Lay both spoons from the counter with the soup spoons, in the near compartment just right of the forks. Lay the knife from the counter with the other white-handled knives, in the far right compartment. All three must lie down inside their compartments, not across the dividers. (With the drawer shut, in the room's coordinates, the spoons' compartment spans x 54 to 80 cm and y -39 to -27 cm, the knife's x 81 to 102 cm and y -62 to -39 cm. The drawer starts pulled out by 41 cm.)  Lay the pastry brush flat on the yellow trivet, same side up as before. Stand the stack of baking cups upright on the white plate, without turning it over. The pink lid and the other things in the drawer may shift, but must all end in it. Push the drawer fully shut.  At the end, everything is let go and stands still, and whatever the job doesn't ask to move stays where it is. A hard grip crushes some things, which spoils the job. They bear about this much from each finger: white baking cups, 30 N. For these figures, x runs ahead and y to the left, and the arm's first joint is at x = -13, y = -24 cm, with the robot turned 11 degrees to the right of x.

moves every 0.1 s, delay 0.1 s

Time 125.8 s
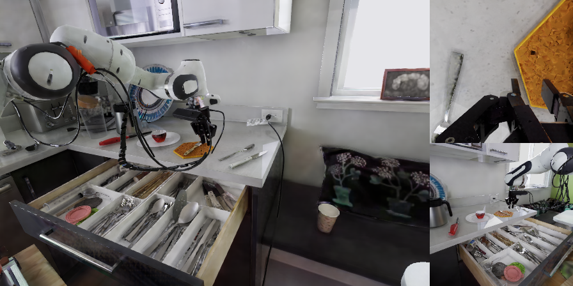C523 R488592467509599509428501569032e404506372

R565506477501521500500
R553511483500514501500
R543513488500509501500
R529511494499505501500
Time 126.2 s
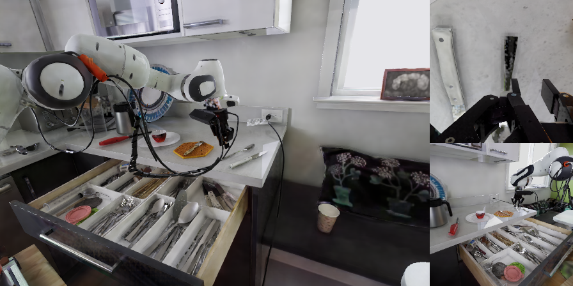C523 R505592459512599509441500581032e410511372

R519507498499503501500
R510503500
R505499500
R502498499
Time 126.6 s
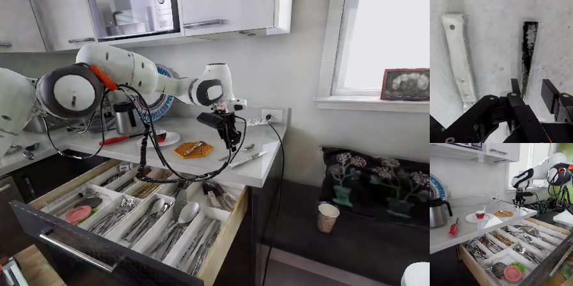C523 R512596458513599508444501583032e414517373

R501498498
R501498497
R501499497499502502500
R501499498
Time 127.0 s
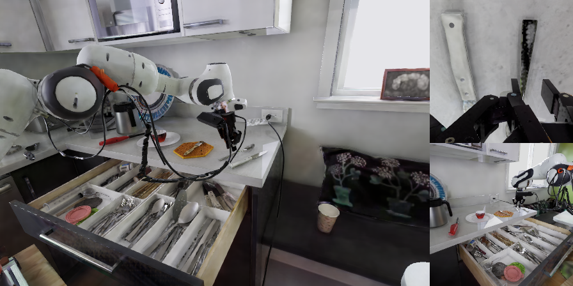C523 R512596458513599508444501583032e415518373

hold
hold
hold
hold
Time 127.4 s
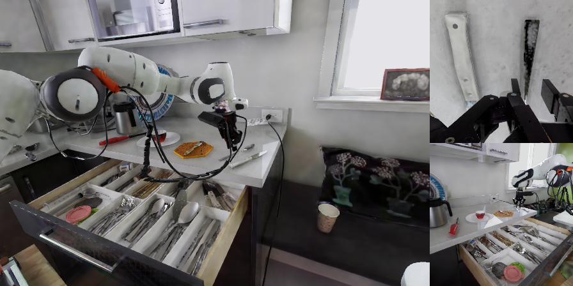C523 R513595457512599507445501583032e415519373

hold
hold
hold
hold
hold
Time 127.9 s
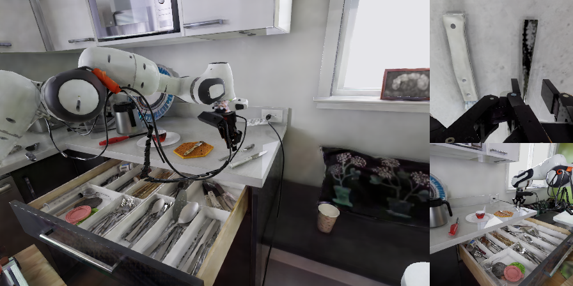C523 R513596458512599507445500584032e416520373

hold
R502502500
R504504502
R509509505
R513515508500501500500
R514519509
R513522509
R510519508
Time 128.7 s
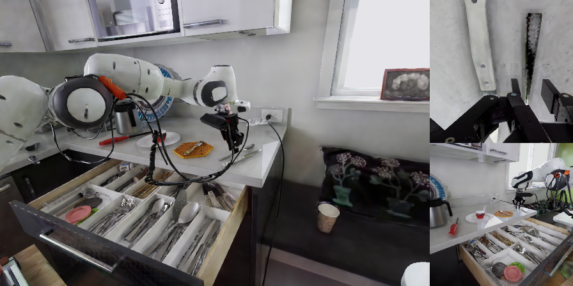C523 R515599459511599507446500584032e418524374

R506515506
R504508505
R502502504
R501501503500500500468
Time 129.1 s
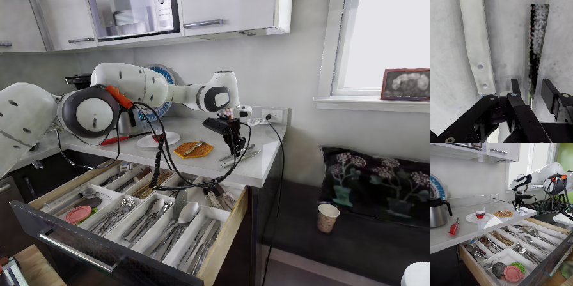C523 R517603460511599507446500584032e420529375

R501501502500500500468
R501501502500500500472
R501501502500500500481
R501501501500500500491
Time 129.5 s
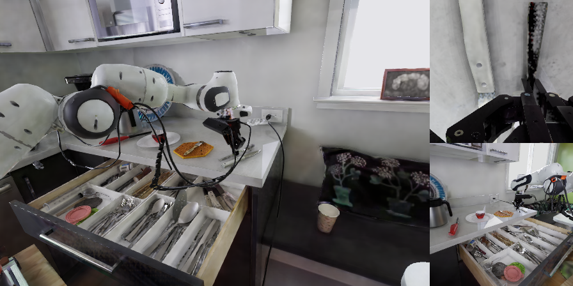C523 R517603460511599507446500584009e420530375

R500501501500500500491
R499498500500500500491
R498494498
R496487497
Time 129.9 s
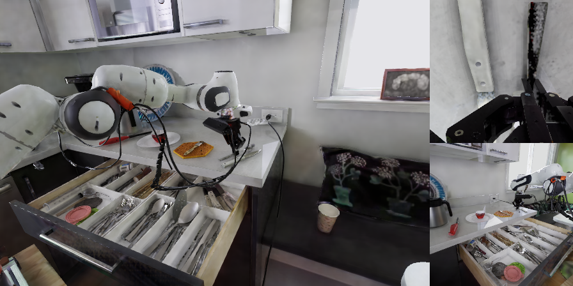C523 R517603461511599507446500584008e420530375

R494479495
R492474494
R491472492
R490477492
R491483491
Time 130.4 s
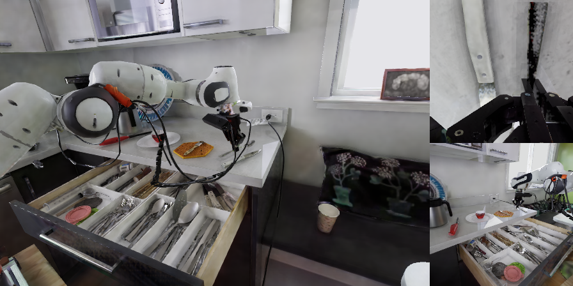C523 R517598461512599508446500584008e420529375

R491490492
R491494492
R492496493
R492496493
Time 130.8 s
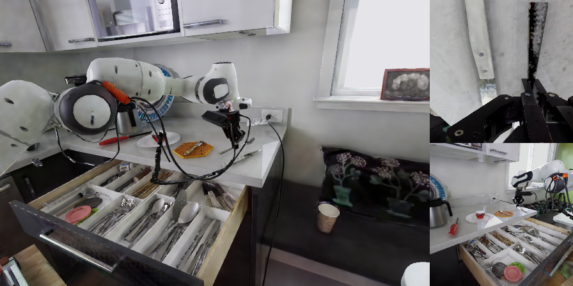C523 R517596460512599508446500584008e419527374

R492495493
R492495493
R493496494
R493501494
